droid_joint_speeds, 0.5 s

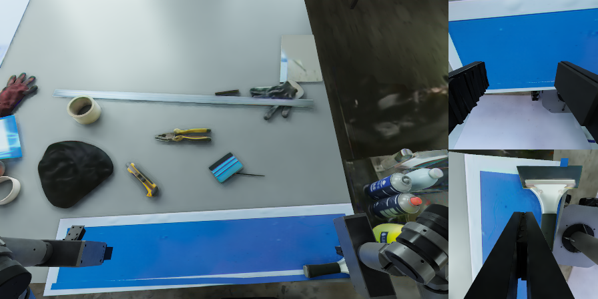R joints 164 -93 -100 -83 11 142 121, 343 -172 113, 5 -20 -98, -99 -13 -2, 0. L joints 39 83 -98 -112 -24 148 -31, 339 443 121, -1 0 -100, -2 -100 0, 72. Camera 346 119 727, 40 0 -92, 0 -100 0

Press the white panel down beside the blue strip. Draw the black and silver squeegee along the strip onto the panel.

[-0.57, 0.34, 0.24, -0.18, 0.36, -0.95, -0.43, 1.00, 0.00, 0.00, 0.00, 0.00, 0.00, 0.00, 0.00, 0.00]
